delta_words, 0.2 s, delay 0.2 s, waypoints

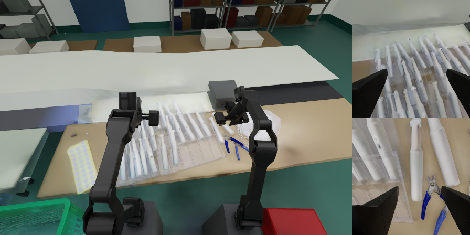R 282 733 559, -22 97 11, 96 20 19, 62. L -156 556 475, 1 65 76, 100 2 -3, 86. Camera 843, 1 77 64, 100 -1 0

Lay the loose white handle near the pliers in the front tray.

R down 7 away 7 tipnear 2 ccw 1 close 1 L right 0 tipaway 0
